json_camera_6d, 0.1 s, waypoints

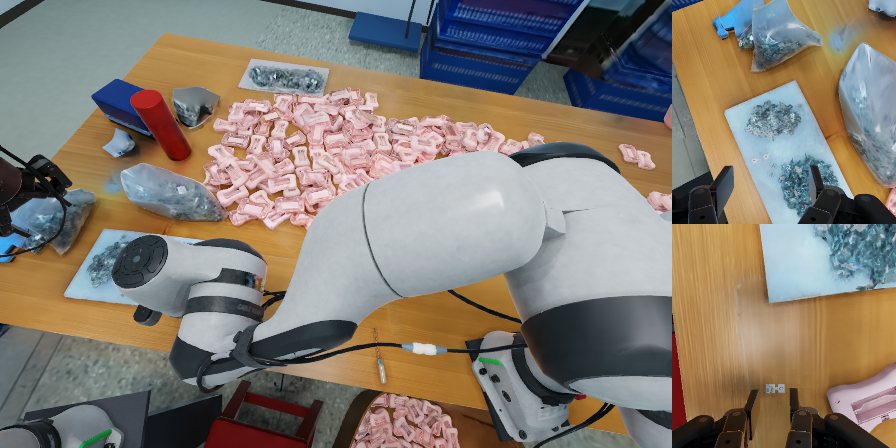R -262 210 624, -8 47 88, 19 -86 48, 29. L -491 -13 450, -30 33 89, 51 -73 45, 67. Camera 710, 9 -47 -88
{"right": {"position": [-0.262, 0.210, 0.624], "rotation": [-0.979, -0.203, 0.016, 0.186, -0.857, 0.481], "gripper": 0.029}, "left": {"position": [-0.491, -0.013, 0.450], "rotation": [-0.804, -0.592, -0.053, 0.512, -0.734, 0.445], "gripper": 0.067}}

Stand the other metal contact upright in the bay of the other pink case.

{"right": {"position": [-0.270, 0.218, 0.639], "rotation": [-0.977, -0.214, 0.006, 0.191, -0.859, 0.475], "gripper": 0.029}, "left": {"position": [-0.491, -0.013, 0.450], "rotation": [-0.804, -0.592, -0.059, 0.508, -0.735, 0.449], "gripper": 0.066}}
